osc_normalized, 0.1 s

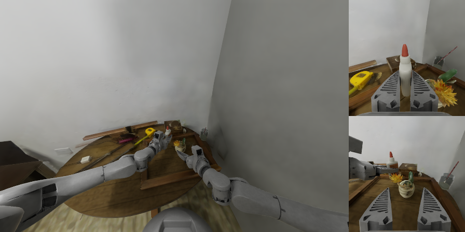R 502 -59 133, 86 29 -42, 32 -95 0, 110. L 634 67 141, 87 -36 -34, -38 -92 0, 37. Base. Camera 51 22 706, 84 0 -54, -1 -100 0

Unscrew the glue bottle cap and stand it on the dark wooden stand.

[-0.007, -0.002, 0.030, 0.000, 0.000, 0.000, -0.83, 0.000, -0.018, 0.009, 0.000, 0.002, -0.013, 0.56, 0.000, 0.000, 0.000]
